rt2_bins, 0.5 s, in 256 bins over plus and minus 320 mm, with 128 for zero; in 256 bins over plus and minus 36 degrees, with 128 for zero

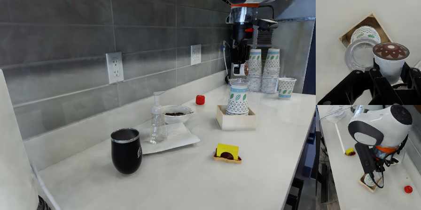R 510 -199 237, 1 -1 -100, -19 98 -1, 35. Camera 67 528 368, 76 -57 -31, -61 -79 -4

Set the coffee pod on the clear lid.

0 129 123 127 129 127 128 255
